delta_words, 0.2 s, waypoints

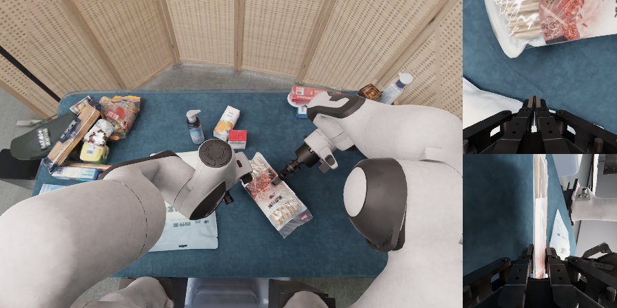R 146 812 225, -71 45 -54, -35 -89 -28, 13. L -39 799 193, -1 100 0, 46 0 -89, 1. Camera 888, -1 93 37, 100 1 0

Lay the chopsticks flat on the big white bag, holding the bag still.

R left 2 up 5 near 1 tipaway 0 close 13 L left 16 away 1 cw 2 close 1
